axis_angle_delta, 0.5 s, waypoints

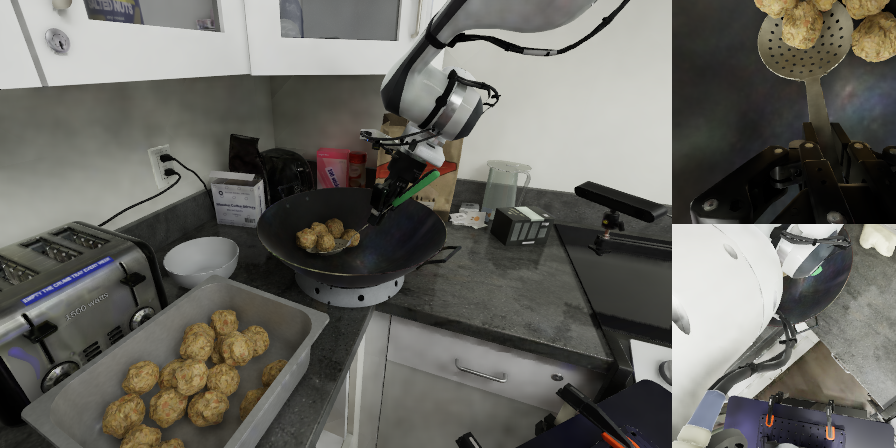R 617 -22 155, 12 44 -89, 39 -84 -37, 17. Camera 47 362 492, 80 -39 -46, -44 -90 1

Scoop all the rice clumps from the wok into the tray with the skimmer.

position: 0.5 0.5 0.3; rotation: 0.01 -1.00 0.08 2.5; gripper: 0.0
